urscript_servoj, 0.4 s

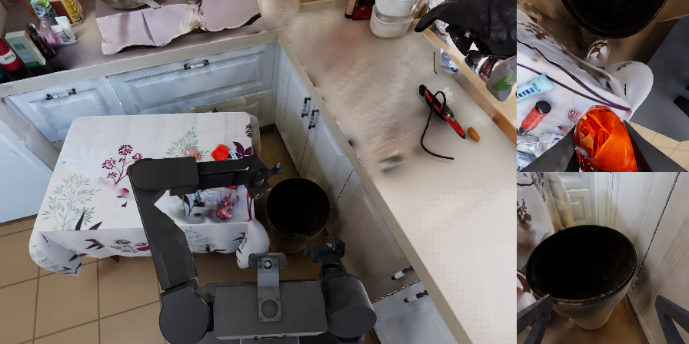R joints 31 6 -5 -134 -8 1 33, 286 -231 -77, 94 2 -34, 3 -100 1, 99. L joints 109 -19 -106 101 110 16 -78, 404 23 90, -1 1 -100, -88 -48 0, 36. Camera -103 35 1054, 52 -2 -85, -3 -100 1
servoj([0.5374, 0.1061, -0.0943, -2.3320, -0.1336, 0.0133, 0.5748]) # right
rq_move(2) # right
servoj([1.9004, -0.3230, -1.8490, 1.7602, 1.9157, 0.2742, -1.3553]) # left
rq_move(164) # left

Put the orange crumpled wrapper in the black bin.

servoj([1.8770, -0.2418, -1.8429, 1.6610, 1.9111, 0.2207, -1.3330]) # left
rq_move(255) # left
